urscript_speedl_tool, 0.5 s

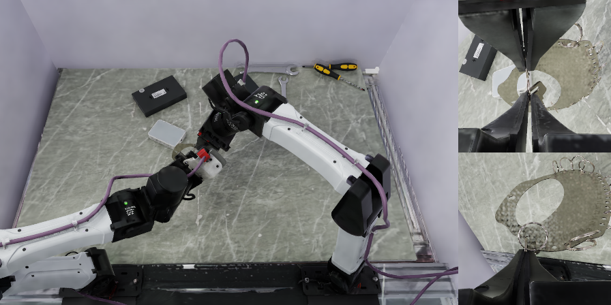R -51 723 457, -43 84 34, 77 53 -34, 1. L -74 731 420, 37 27 89, 72 53 -46, 3. Camera 952, 2 86 51, 100 -3 0

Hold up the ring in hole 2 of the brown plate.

speedl(in_tool([-0.003, -0.001, -0.003, 0.01, 0.00, -0.04]), a=5) # right
rq_move(255) # right
speedl(in_tool([0.000, 0.000, 0.000, 0.00, 0.00, 0.00]), a=5) # left
rq_move(255) # left
